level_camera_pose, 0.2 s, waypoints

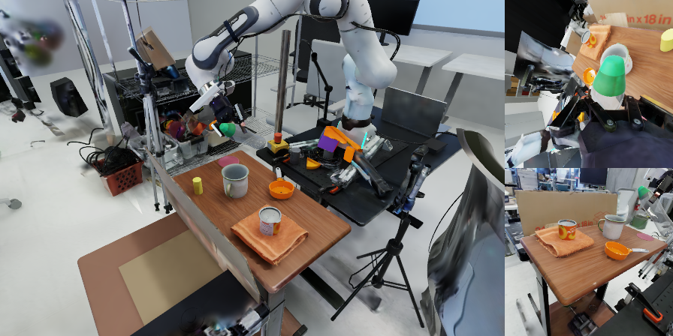R -52 476 870, 51 64 -57, -74 67 9, 59. Camera 642, 0 58 81, 100 0 0
R487619467551564443426567509059

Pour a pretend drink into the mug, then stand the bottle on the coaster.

R485617471538562431415553501020
